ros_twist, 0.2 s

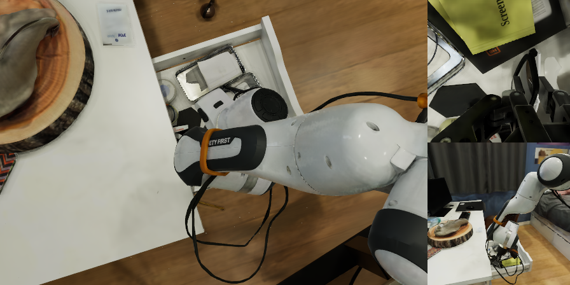R 519 272 -113, 6 39 -92, -79 58 20, 22. Camera 426 294 1004, 9 -5 -99, -51 -86 0

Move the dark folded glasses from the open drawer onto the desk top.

twist: {linear: {x: -0.005, y: -0.016, z: 0.057}, angular: {x: -0.13, y: 0.08, z: -0.01}}
gripper: {position: 0.000}
